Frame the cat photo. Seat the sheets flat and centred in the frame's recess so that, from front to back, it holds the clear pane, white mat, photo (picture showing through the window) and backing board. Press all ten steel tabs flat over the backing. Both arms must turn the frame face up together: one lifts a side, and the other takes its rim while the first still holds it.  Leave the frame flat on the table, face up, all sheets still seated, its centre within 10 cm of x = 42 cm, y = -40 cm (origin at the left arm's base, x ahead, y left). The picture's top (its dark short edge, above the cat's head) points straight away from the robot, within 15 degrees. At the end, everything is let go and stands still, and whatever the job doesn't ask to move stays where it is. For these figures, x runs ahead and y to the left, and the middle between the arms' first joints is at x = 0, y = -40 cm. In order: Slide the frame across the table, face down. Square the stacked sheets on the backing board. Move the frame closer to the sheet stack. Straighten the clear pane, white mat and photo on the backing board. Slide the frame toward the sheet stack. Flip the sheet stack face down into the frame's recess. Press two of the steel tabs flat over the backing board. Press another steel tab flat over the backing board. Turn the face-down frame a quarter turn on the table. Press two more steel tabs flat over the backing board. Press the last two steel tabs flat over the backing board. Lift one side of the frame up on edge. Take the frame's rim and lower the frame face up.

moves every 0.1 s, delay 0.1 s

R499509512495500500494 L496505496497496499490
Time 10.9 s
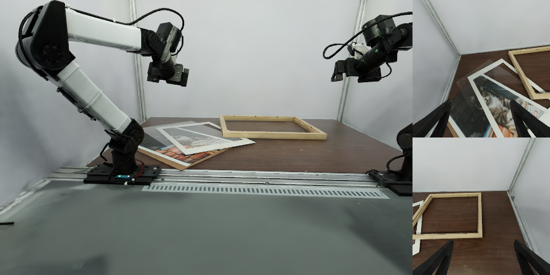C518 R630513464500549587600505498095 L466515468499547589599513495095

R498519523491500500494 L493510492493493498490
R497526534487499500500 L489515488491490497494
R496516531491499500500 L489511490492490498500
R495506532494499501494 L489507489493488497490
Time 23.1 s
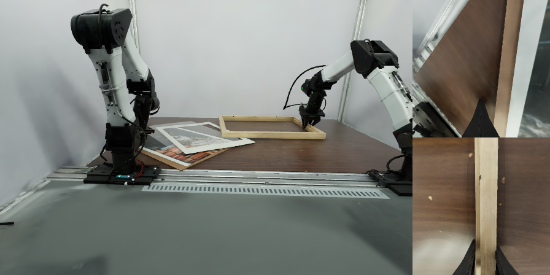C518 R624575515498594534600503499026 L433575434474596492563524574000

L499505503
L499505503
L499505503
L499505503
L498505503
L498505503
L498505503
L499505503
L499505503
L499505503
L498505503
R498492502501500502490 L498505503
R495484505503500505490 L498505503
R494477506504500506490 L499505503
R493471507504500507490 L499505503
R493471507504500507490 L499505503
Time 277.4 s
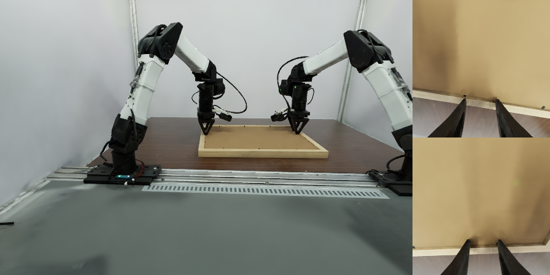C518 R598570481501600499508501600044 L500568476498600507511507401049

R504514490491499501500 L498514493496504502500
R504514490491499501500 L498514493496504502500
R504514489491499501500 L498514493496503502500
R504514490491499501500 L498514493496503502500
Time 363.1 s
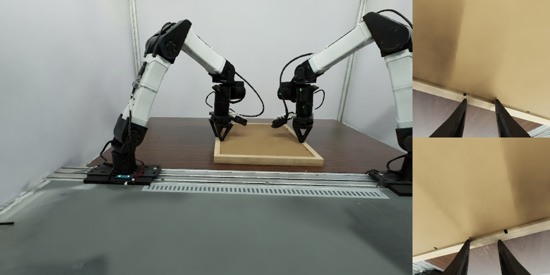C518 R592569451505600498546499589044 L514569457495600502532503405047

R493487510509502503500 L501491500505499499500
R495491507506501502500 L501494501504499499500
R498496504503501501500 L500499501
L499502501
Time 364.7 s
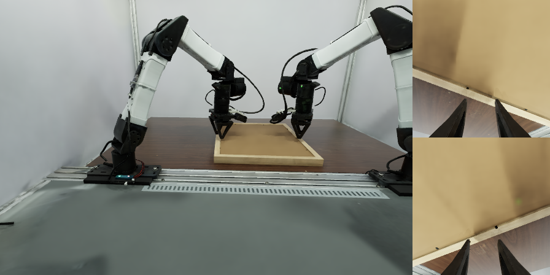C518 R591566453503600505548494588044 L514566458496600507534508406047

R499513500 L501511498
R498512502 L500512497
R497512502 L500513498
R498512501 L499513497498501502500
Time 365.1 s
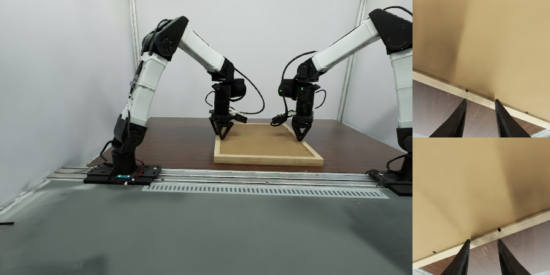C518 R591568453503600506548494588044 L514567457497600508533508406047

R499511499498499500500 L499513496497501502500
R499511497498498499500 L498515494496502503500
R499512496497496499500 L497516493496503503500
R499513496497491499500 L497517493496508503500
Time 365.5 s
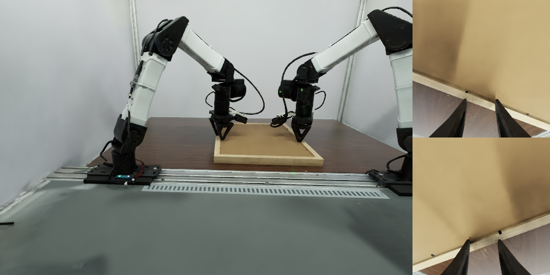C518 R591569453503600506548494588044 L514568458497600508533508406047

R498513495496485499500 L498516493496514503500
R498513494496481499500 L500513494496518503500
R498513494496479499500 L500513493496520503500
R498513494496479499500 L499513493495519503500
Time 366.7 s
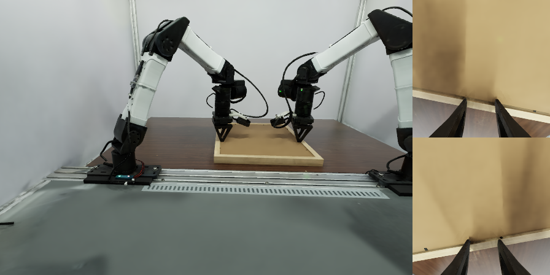C518 R590569453500600506523494597044 L516569457499600508509508401047

R502513493496497498500 L496512494496503503500
R502513493496497498500 L496511495496501503500
R502513493496498498500 L495510495496500503500
R502513493496498498500 L495510495496499503500
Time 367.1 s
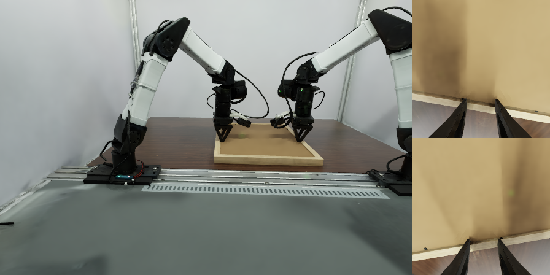C518 R590569453500600506522494597044 L516569457499600508506508401047

R503513494496498497500 L495510495496499503500
R503513494496498497500 L495510495496499503500
R503513494496498497500 L495510495496499503500
R502513493496498498500 L495510495496499503500
R502513493496499498500 L495510495496499503500
R502513493496499498500 L495510495496499503500
R503513493496499498500 L495510495496499503500
R501506497498500498500 L495510495496499503500
R500500500499502499500 L496510496496499503500
R500498501 L496510496496499503500
R498498501500505499500 L495510496496499503500
R497498502500508499500 L496510496496499503500
R496500502501507499500 L495510496496499503500
R497502503501504500500 L495510496496499503500
R497505501500501499500 L495510495497499503500
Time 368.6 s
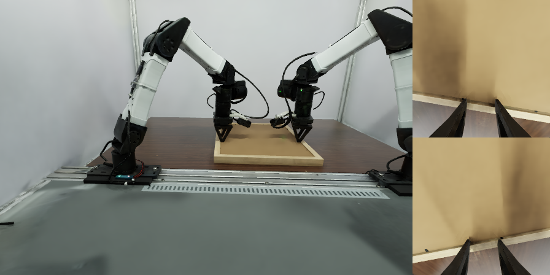C518 R589569453501600506525494597044 L516569457499600508506508400047

R498508500499500499500 L496510496497499503500
R498509499 L495510496497499502500
R499510498497497499500 L496510496496501503500
R499512496496495499500 L497510495496504503500
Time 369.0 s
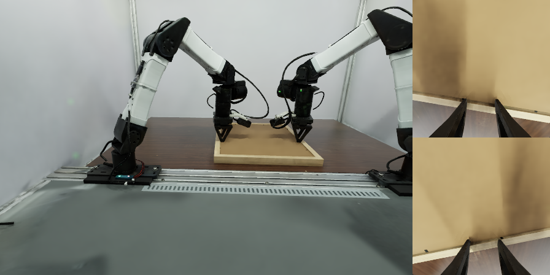C518 R589569453501600507525493597044 L516569457499600508506508400047

R499512496495492499500 L497510495496506503500
R499513496495490499500 L497510495496507502500
R499512496495490499500 L497510495496507502500
R499512496494490499500 L497510495496506502500
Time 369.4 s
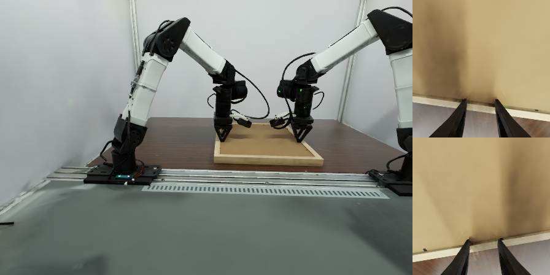C518 R589570453500600506518494598044 L516569457499600508500508400047

R500510497493493499500 L497510496494504502500
R501508498493495499500 L497509496493502503500
R501509498491497499500 L496510496491499503500
R501510497490499500500 L496511495489498503500
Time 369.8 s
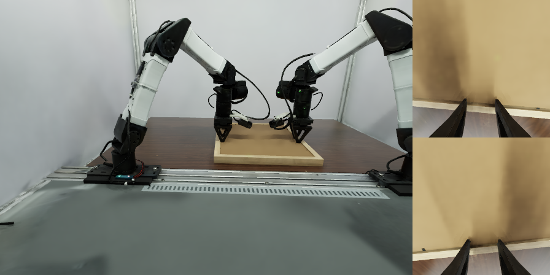C518 R588570453501600504513496599044 L517569456498600506494506400047

R501510497489500500500 L495511494489497502500
R502510496489501500500 L496511495489497502500
R502510497491501499500 L495510495491497502500
R503509497493501499500 L495510495492497502500
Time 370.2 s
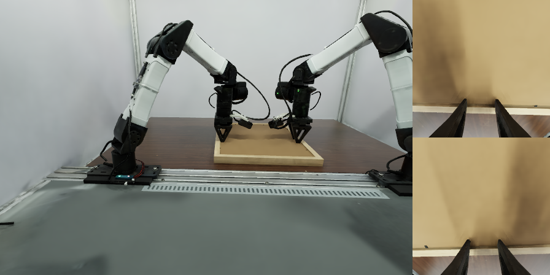C518 R588570453500600498512502599044 L517570456497600500494500400047

R503509497494501499500 L495510495494497501500
R503509497494501499500 L495510495494497501500
R503509497495501499500 L495510495494496501500
R503509497495501499500 L495510495494496501500
R503509497495501499500 L496510495494496501500
R503509497495501499500 L496510495494496501500
R503509497495501499500 L495510495494496501500
R503509497495501499500 L495510495494496501500
R503509497495501499500 L496510495494496501500
R503509497495501499500 L495510495494496501500
R503509497495501499500 L495510495494496501500
R503509497495501499500 L495510495494496501500
R503509497495501499500 L495510495494496501500
R502502500498499500500 L498502498497497500500
R500495503501496501500 L501494500500498498500
R500489503501496501500 L501489500
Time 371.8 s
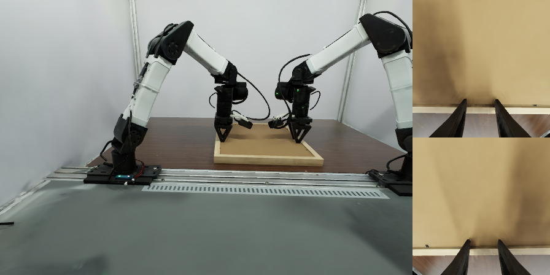C518 R588570453500600497511503599044 L517570456497600500494500400047

R500483503501497501500 L500483500
R500478503 L500477501499498498500
R500472503 L500472501499498498500
R502473518502505501500 L500473517501492498500
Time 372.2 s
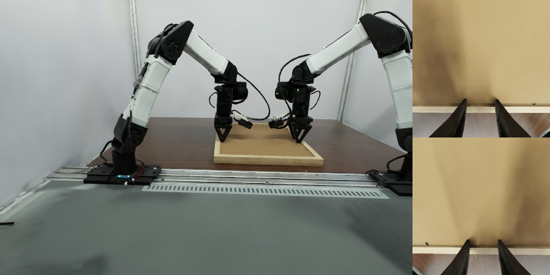C518 R588569452501600496509504600044 L516568456496600499493499400047

R503475534504511501500 L501477533503487497500
R504480539505512501500 L502482536504486497500
R507489543504515500500 L498489543504482498500
R510497541502517498500 L496492545504480500500
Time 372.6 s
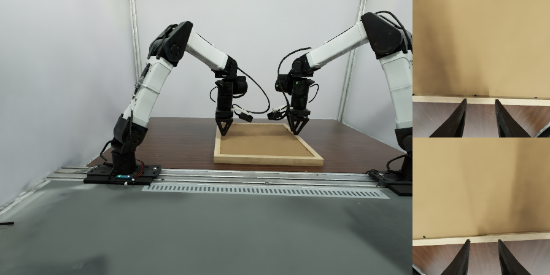C518 R588564462499600501516500599044 L517565463498600500499500400047

R508496536502516498500 L498490541504481500500
R509494541503517499500 L497489545505480499500
R509492539503517499500 L495488542505480500500
R508491539503517499500 L495488541505480500500
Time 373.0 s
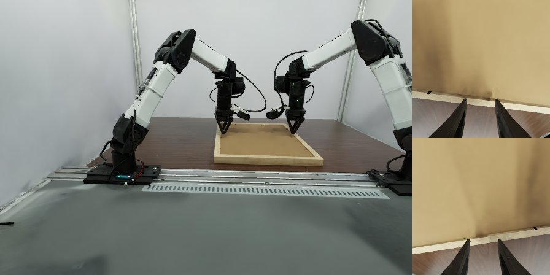C518 R590565473500600502529498596044 L518566475498600502512502401047

R507493527503513499500 L495488531504484500500
R507494521502512498500 L493489525504486500500
R507494518501510498500 L493489522503487500500
R506493522502511499500 L495488524504487499500
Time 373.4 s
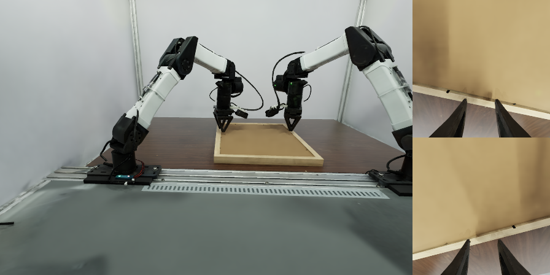C518 R591566480501600504538496592044 L518566481496600503520504402047

R505494521502510499500 L496489524504487499500
R507494517502509499500 L494490521504488499500
R506493514502508499500 L494488517504489499500
R505495510501506500500 L495490514504491499500
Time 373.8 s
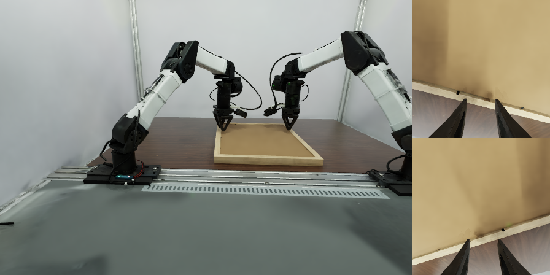C518 R591566485502600505543495590044 L518567485496600504525504403047

R504498508501505500500 L495492513504492499500
R504500507501504500500 L496495512504492499500
R504502507501504500500 L496497512504492499500
R503501507502504500500 L496496511503492499500
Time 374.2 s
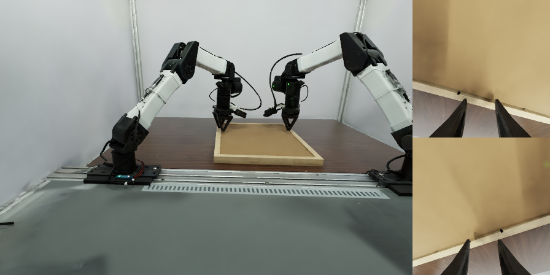C518 R592567485502600504544495590044 L517567485496600504526505404047

R503500507502504500500 L496496511503493499500
R503500506502504500500 L495495511503493499500
R504500505501504500500 L496494511503493498500
R504500505501504500500 L496492511504493498500
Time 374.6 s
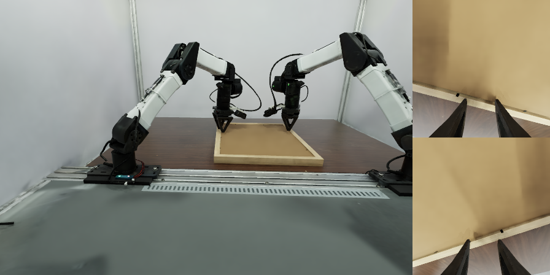C518 R592567485502600504544495590044 L517568485495600503526504404047

R504500505501504500500 L496492511504493498500
R504499505501503500500 L496492510504493498500
R502499504 L498492507503495499500
R500499504 L500493504502497499500
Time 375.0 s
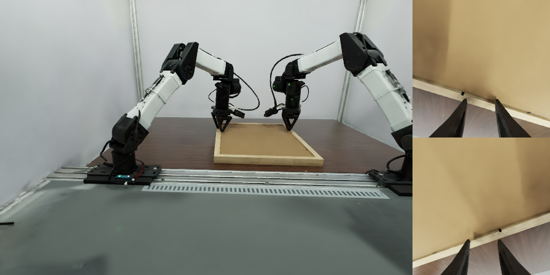C518 R593567486503600504547495588044 L516568488495600505532506405047

R499498503 L501493501
R498497503 L502493500
R498496503 L502493500
R498496503 L502493500
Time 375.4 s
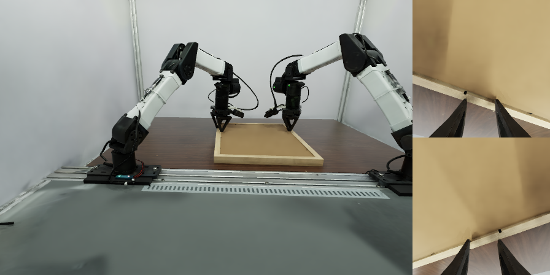C518 R593568486503600504547495588044 L516568488495600505533506406047

R498496502 L502493500
R499498501 L502493500
L502494500
L502494501
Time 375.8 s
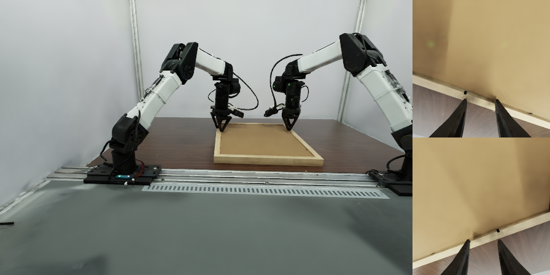C518 R593567486503600505547494588044 L516568488495600505533506406047

L502494501
L501496501
hold
hold
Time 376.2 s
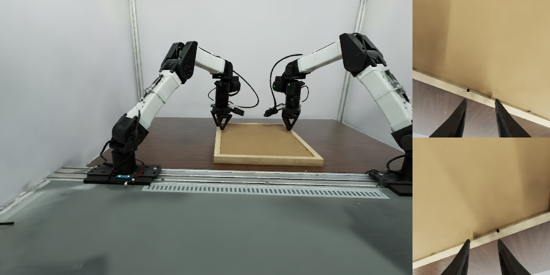C518 R593567486503600505547494588044 L516566489497600507533507406047

L500502499
L500502499
L500502499
L499502499
L499502499
hold
L500502499
L499502499
R500503500500503500500 L500505498500497500500
R500506501500507500500 L501509498500494500500
R500508501500506500500 L500511497499495501500
R500510500500506500500 L500512498499495501500
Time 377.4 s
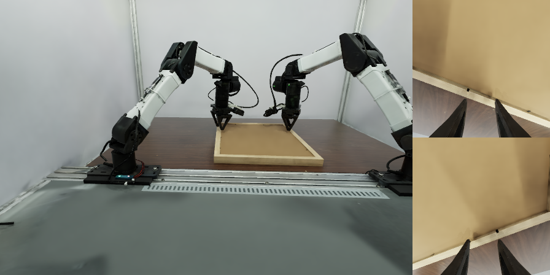C518 R592567487502600506549494587044 L516567489496600506535507407047

R501512499499504499500 L500512498500497501500
R502513498499503499500 L500514498
R503516495497502498500 L499516497499498501500
R504518493496502498500 L500515496498498501500
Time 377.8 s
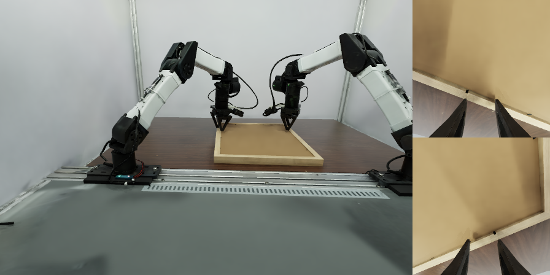C518 R592568488502600508551493586044 L516568488496600506537507407047

R503518491495500498500 L500514496498501501500
R504520490494498498500 L500516495497503502500
R502520490494491498500 L500517494497509502500
R501519490494485498500 L501517493496514502500
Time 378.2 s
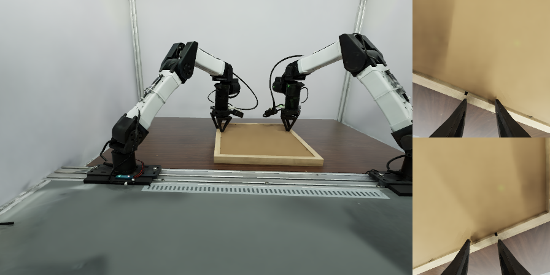C518 R592569487502600507550493587044 L516569488496600506536507407047

R500518491494481498500 L501517492496519502500
R499517491494479499500 L501516492496521502500
R499516492494480499500 L500516491496520502500
R499516492494480499500 L500516491496520503500
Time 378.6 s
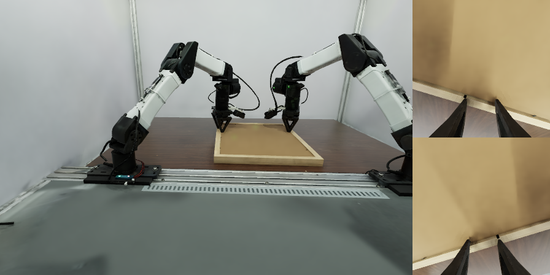C518 R592569487503600506536493593044 L517569488498600506523507403047

R499516492494484499500 L499516491496516503500
R500516491495489499500 L498516491496512503500
R500517491495493499500 L498516491496508503500
R501517491495495499500 L497516492496506503500
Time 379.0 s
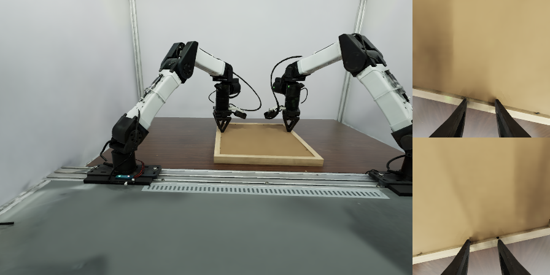C518 R592569487502600506527493596044 L518569488499600507514507401047

R501517491495496499500 L497516492496505503500
R501517491495496499500 L497516492496505503500
R502516491495497499500 L496516492496504504500
R502516491495498499500 L496515493496503504500
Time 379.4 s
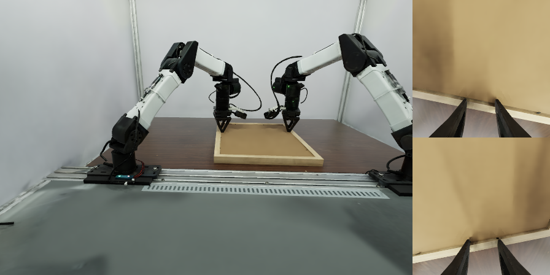C518 R592569487501600507524493597044 L518569488499600507511507401047

R502516491495499499500 L496515493496502503500
R503515490495500498500 L496515493496501503500
R504514490494500498500 L496515493496500503500
R504513491495501498500 L496514494496500503500
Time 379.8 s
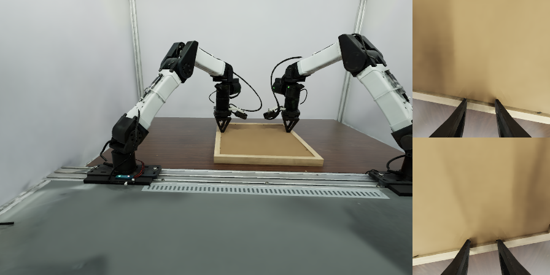C518 R591570488500600507523493597044 L518569488499600507510507401047

R503513491495501498500 L496514493496500503500
R504513491495501498500 L496514493496500503500
R504513491495501498500 L496514493496500503500
R504512492495501498500 L496514494496500503500
R504512492495501498500 L496514493496500503500
R504512492495501498500 L496514493496500503500
R504512492495501498500 L496515493496500503500
R504512492495501498500 L496514493496500503500
R504512492495501498500 L496514494496500503500
R504512492495501498500 L496514493496500503500
R502506494497500498500 L496514493496501503500
R501500497498500499500 L496514493496502503500
R501497498 L497515493496502503500
R500497498499498499500 L497514493496504503500
R499497498499496499500 L497514493496505503500
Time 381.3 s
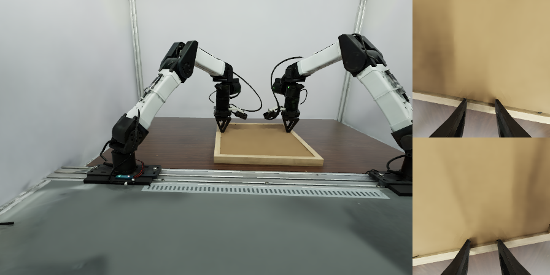C518 R591570488500600507523493597044 L518569488499600508508508401047

R499501496498495499500 L497515493496506503500
R499504496497494499500 L497514493495505503500
R500507495497494499500 L497514493495504503500
R500507495497496499500 L496514493495503503500
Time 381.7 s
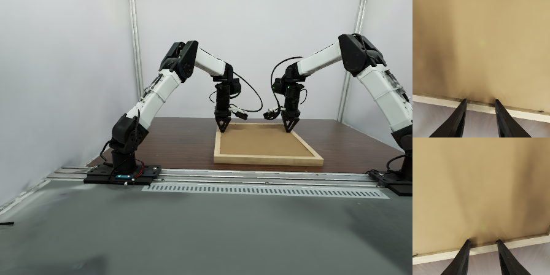C518 R591570488499600507519494598044 L518569488500600508503508400047

R500509494496495498500 L497514493495504503500
R501512492495495498500 L497514494495505503500
R501511493493495498500 L497514494493503503500
R501511493491496498500 L497513494491502503500
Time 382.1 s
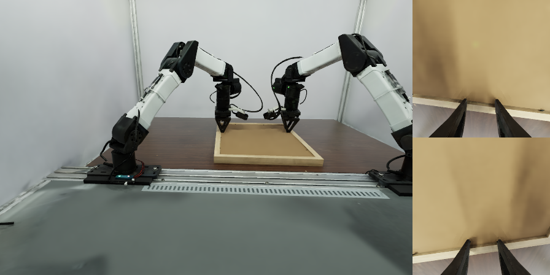C518 R591570487499600507515494599044 L519569488500600508498508400047

R502511493489497498500 L496513494489500503500
R502512493488498499500 L496514494488498503500
R503512492488500500500 L497514493488498502500
R501512491488500500500 L497513493488497501500
